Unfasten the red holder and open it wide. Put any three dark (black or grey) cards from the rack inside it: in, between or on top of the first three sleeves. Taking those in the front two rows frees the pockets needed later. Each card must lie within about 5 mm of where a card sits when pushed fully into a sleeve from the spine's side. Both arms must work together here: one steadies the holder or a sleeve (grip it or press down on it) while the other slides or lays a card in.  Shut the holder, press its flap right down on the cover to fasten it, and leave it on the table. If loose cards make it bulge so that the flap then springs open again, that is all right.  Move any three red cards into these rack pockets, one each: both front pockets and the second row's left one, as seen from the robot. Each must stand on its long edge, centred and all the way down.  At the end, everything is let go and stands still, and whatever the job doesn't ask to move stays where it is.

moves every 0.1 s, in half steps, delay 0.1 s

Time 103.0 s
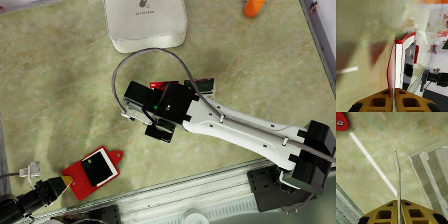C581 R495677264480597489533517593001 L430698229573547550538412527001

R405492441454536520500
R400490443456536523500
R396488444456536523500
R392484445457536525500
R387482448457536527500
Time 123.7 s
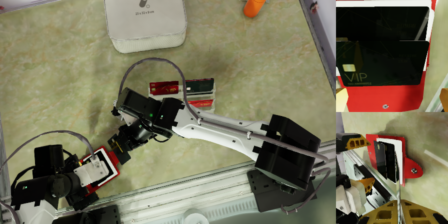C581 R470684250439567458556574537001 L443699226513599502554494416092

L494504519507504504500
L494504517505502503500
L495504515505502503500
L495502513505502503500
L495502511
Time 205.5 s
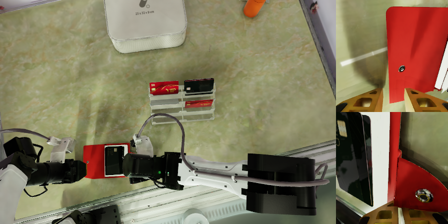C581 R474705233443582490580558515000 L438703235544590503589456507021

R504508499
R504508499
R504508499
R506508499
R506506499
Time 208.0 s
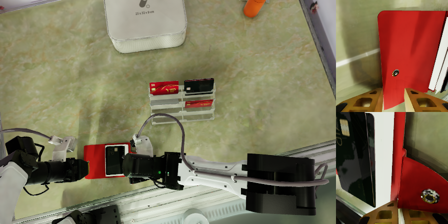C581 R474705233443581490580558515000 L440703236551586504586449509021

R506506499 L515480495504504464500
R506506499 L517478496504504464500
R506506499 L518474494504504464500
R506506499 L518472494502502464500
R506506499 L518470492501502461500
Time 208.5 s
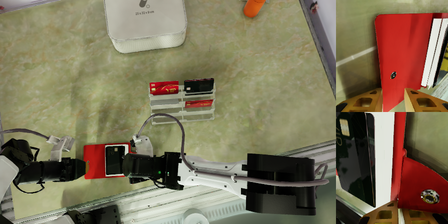C581 R474705233443581490580558515000 L440702236564576505576436506021

R506506499 L516470491500502463500
R506506499 L517470489498502463500
R506506499 L517468489499500467500
R506506499 L517468489498500471500
R506506499 L515470489497500477500
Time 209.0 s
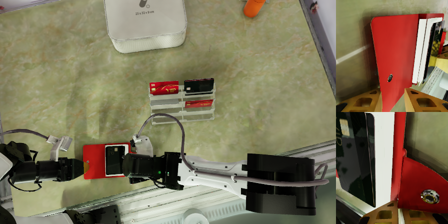C581 R474705233443581490580558515000 L441701237575565506565424504021

R506506499 L512474491496500481500
R507506497 L510476490495500485500
R506506499 L509478490495498487500
R506506499 L507478489495498487500
R506506499 L507482489494498488500
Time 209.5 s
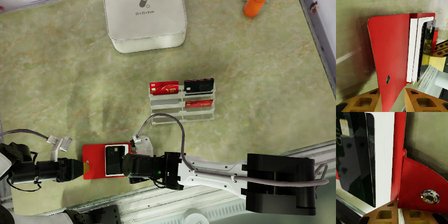C581 R474705233443581490580558515000 L442700236578562507562421503021

R506506499 L508486492494500490500
R506506499 L508490492495500495500
R506506499 L505494495
R507506497 L503498497
R506506499
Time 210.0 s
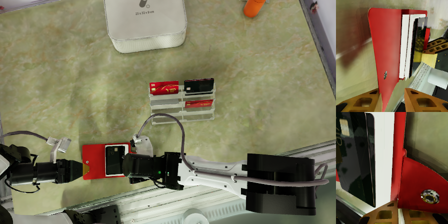C581 R474705233443581490580558515000 L442697235581558506558419505021

R506506499
R506506499
R506506499 L502498500
R506506499 L506494499500502502500
R506506499 L510486500
R506506499 L512478501
R506506499 L518470502
R506506499 L524466503
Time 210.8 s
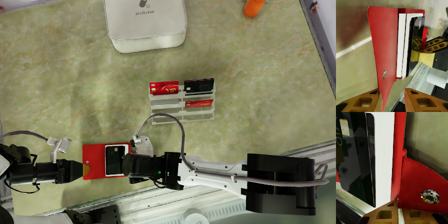C581 R474705233443581490580558515000 L443696235581558505558419505021

R506506499 L530464503498500502507
R506506499 L536464502497498503507
R506506499 L543464500497498505508
R506506499 L547466500496496509505
R506506499 L549474501496496509507
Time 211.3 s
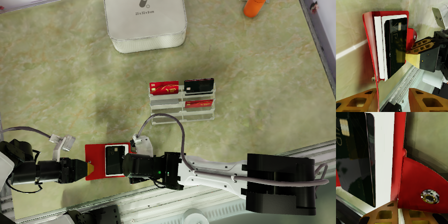C581 R474705233443581490580558515000 L448690236579561504561421503030

R506506499 L549482503495494511500
R506506499 L546492504495492511500
R506506499 L543500510497492514500
R506506499 L525506516502492511500
R506506499 L519510523506490510500
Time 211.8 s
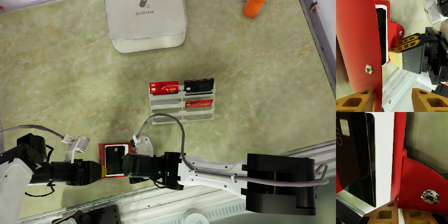C581 R474705233443581490580558515000 L458686234575566500566425506035

R507506497 L515514524508490510500
R506506499 L517514524512494511500
R506506499 L515514526512496509500
R506506499 L512516527513494507500
R506506499 L510516527513496505500
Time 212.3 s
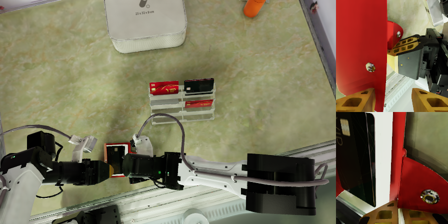C581 R474705233443581490580558515000 L462687234573568499568427510035

R506506499 L510516527516496504500
R506506499 L510514529518496504500
R506506499 L506512528518496504500
R506506499 L502508529518498504500
R506506499 L500506529518498504500
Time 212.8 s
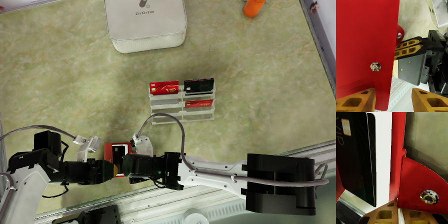C581 R474705233443581490580558515000 L465688234573568498568427511035

R506506499 L500504527518498504500
R504506499 L500504527518498504500
R506506499 L498504526518500504500
R506506499 L499504522516500504500
R506506499 L498504518514500503500
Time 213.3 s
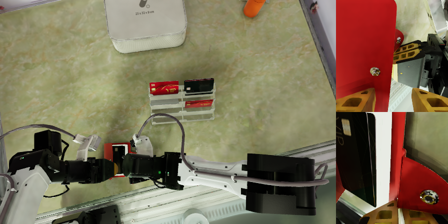C581 R474705233443581490580558515000 L465689236573569501568428510035

R506506499 L499504514510500502500
R506506499 L498502510506500501500
R506506499 L499502506
R506506499
R506506499
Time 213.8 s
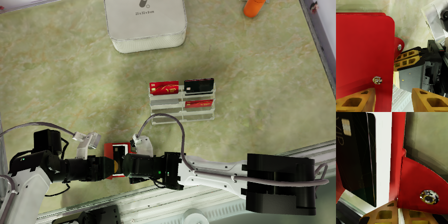C581 R474705233443581490580558515000 L465689238572570505569428506035

R506506499
R506506499
R506506499 L502506498
R506506499 L504512499
R506506499 L506520499498500500494
R506506499 L506524499498500500494
R506506499 L506526501498498500490
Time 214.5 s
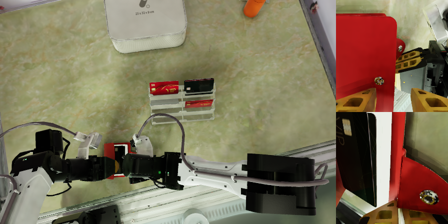C581 R474705233443581490580558515000 L465690238572570505569428505032

R506506499 L507524506498498500493
R506506499 L506522508498498500492
R506506499 L504518511
R508500500 L500514516500504500500
R511496498 L498510520500510500500
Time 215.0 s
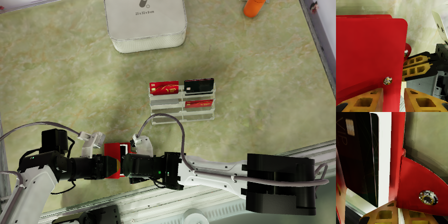C581 R474705233443581490580558515000 L466694238572569504569428506020

R516490500 L495504532500522500500
R521482499 L490500543504534501500
R527474500 L490498545504544501494
R535466500 L491498531502550502494
R539460501498500498518 L494500517497554503494
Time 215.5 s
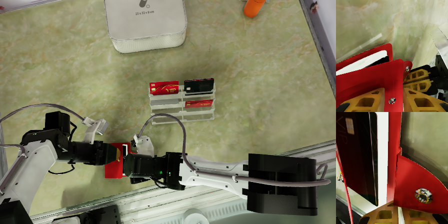C581 R475705232443581490580558515000 L466695248573568496568427495016

R536452502500500500518 L496500507495556505500
R535448508500504502514 L497500497490550506500
R538450513500508502500 L496500489488544506500
R532446520501512504500 L494500480488530506500
R525444524500514508500 L491504475487520505500
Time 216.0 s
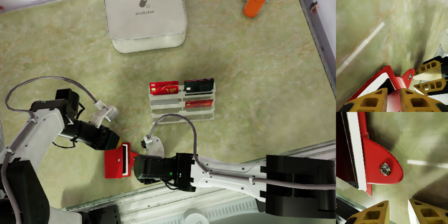C581 R484703232447584490583554515017 L468695255570569479564428474012

R512446529502518511500 L492510473486514507500
R502448537503520513500 L494516480486510507500
R495450542505520515500 L489526485488510508500
R492452543505520515500 L482532488490510508500
R487454540505518515500 L480532489491508510500
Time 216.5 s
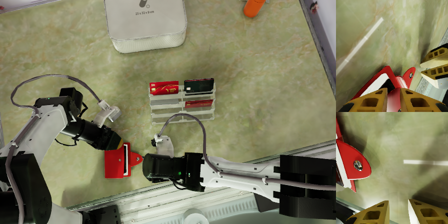C581 R490703233449586492585551509017 L468696254569568475562427473012

R484452535505514515500 L475532492495510513488
R481452531505512515500 L473536492496510516488
R481452529507510516500 L475534494499510514500
R481452529507510516500 L474536496501510515500
R481452529507510516500 L472540498502510517500
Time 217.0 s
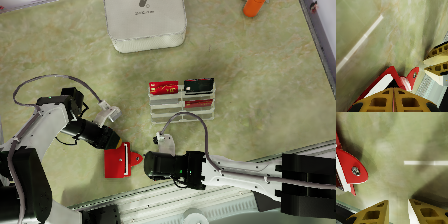C581 R491703235449586494586551506017 L468698254568568474562427473000

R481454522505508515500 L470540497502510517500
R479458512503504515500 L470544497502512519500
R483474502500500510500 L467546499504512519500
R486486499501498506500 L469546499504512519500
R488490499 L467544499504510519500
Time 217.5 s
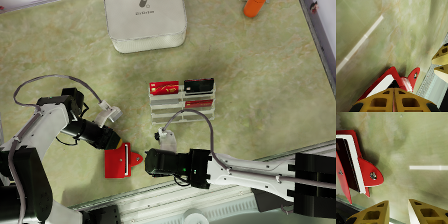C581 R490699238445584498583555504017 L468698254568568473562427473000

R488492499 L469544499504510519500
R488492499 L467544499504510519500
R490492500 L469544499504512519500
R492494498 L469544499504510519500
R492494498 L469544499504512519500
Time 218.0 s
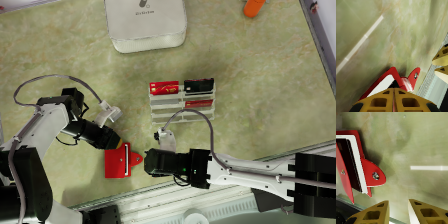C581 R489699238444583498583556504017 L468698254568568473562427473000

R494496499 L467544499504510519500
R494496499 L467544499502510519500
L467544499504510519500
L469544499504512519500
R502504498 L469544499504512519500
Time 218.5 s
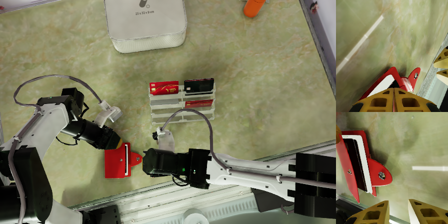C581 R488697238443582499582557504017 L468698254568568473562427473000

R502504498 L469544499504510519500
R502504498 L467544499504510519500
R502504498 L467544499504510519500
R502504498 L469544499504510519500
R502504498 L469544499504512519500
R502504498 L469544499504510519500
R502504498 L467544499504510519500
R502504498 L467544499504510519500
R502504498 L469544499504510519500
R502504498 L469544499504512519500
R502504498 L469544499504512519500
R502504498 L467544499504510519500
R502504498 L467544499504510519500
R501508504 L466546498503512521500
R498514508 L464550496503512521500
R495518511498502500500 L462552495503514523500
R493522515 L460556495504514526500
R488524516 L458558495504514526500
R487522513 L454562494504516528500
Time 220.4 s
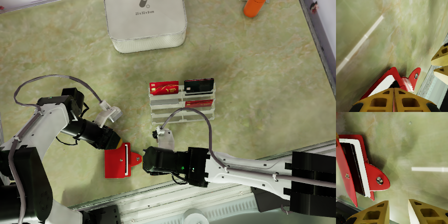C581 R488699240444583499582556504017 L468698254568568473562427472000

R484516509 L455562492504516530500
R478510505 L453564489504516530500
R475506502 L453562489504516530500
R475504502 L453562489502516529500
R473502502 L453562489502516529500
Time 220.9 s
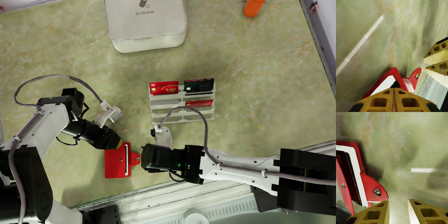C581 R486702241444583499583556504017 L468698254568568474562427472000

R471502500 L453562489502516529500
R469502499498500502508 L453562489501516531500
R472504498498500500508 L453562489501516531500
R474504496497500497509 L453562489501516531500
R477502495497500497505 L453562489501514531500
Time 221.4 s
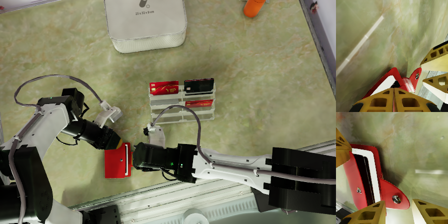C581 R481700242442581500581558504026 L468699254568568474562427471000

R479490493 L453562489502514529500
R480478489 L453562489502514529500
R477468495 L453562489501514531500
R472458496 L453560489501514531500
R464456494 L455560490502514529500
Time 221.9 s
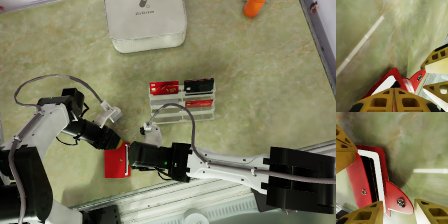C581 R478698242444583499583556504030 L468699254568568474562427471000

R469462491 L455560490502514529500
R474476490 L455560490502514529500
R472488488497502493500 L455560490502514529500
R472508488496502491500 L455560490502514529500
R473522486496502489500 L453560489502514529500
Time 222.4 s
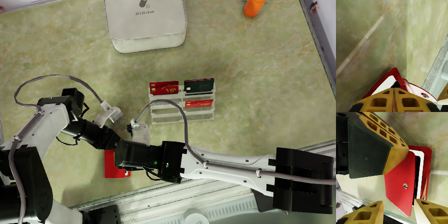C581 R469688243439579500579561505030 L468699254568568474562427471000

R480534487494502488500 L453560489502514529500
R482536488496504489500 L455560490502516529500
R484530488496504491500 L455560490502514529500
R486524489495504493500 L453560489502514529500
R492524490495504493492 L453560489502514529500
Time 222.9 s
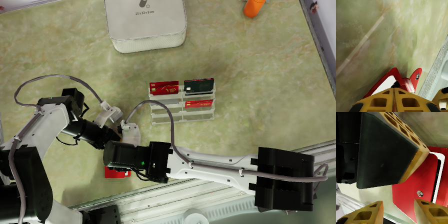C581 R464691242441580499580559505030 L468699254568568474562427471000

R498528491495504493492 L455560490502514529500
R504534491495504493487 L455560490502514529500
R508536492495504493491 L455560490502514529500
R506536491497504493493 L455560490502514529500
R508538492497504493500 L455560490502514529500
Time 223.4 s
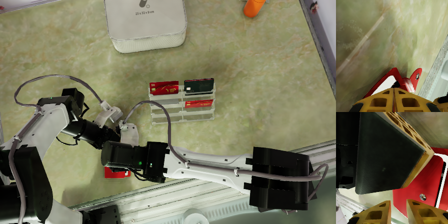C581 R463692242441581499581559505013 L468699254568568474562427471000

R510542492497504493500 L455560490502514529500
R512544491495504493500 L455560490501514531500
R523556491497504487500 L453560489502514529500
R531568491496506483500 L453560489502514529500
R531570489496504481500 L453560489502514529500
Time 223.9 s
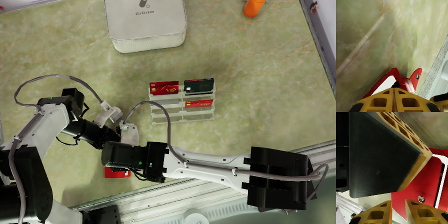C581 R463694242442581499581558505012 L468699254568568474562427471000

R532568487496504483500 L455560490502514529500
R534568487496504481500 L455560490501514531500
R538570486497504479500 L455560490502514529500
R538570486497504479500 L453560489502514529500
R540570487497504477500 L453560489502514529500
